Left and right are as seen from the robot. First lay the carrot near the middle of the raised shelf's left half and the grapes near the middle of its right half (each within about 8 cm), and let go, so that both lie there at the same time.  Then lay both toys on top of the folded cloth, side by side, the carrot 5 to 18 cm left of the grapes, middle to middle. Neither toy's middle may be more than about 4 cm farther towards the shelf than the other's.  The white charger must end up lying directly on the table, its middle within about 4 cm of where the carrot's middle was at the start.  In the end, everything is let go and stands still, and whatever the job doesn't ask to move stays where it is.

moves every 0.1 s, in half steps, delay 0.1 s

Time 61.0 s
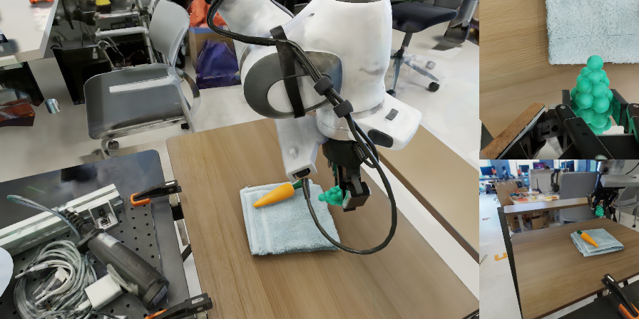C543 R547608342520598501493500600042e442475329

R427538493502486498490
R429544493502486498490
R436540494502488500490
R450538493502492500490
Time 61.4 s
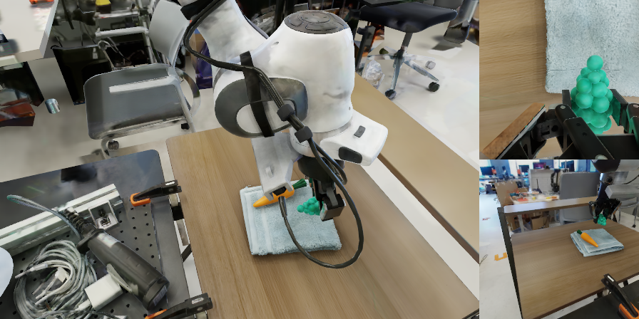C543 R538615342520598502486501599042e441475328

R462532493
R472530493
R478530494
R483528495
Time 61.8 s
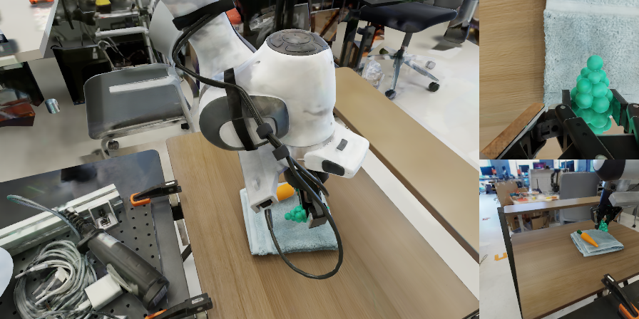C543 R534620341519598503483500599042e442476327

R485526495
R487524494
R487522494
R487520494502498498490
